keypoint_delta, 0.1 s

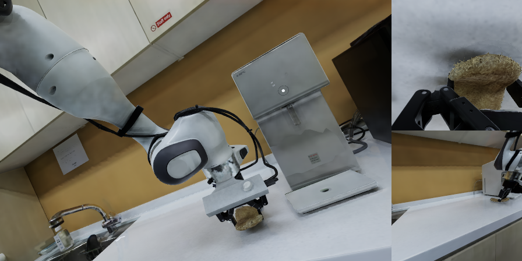R 28 267 528, 3 94 33, -99 -2 15, 65. Camera 283, 2 -3 100, 90 44 0

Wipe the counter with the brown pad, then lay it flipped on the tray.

R457502515463499508541502492
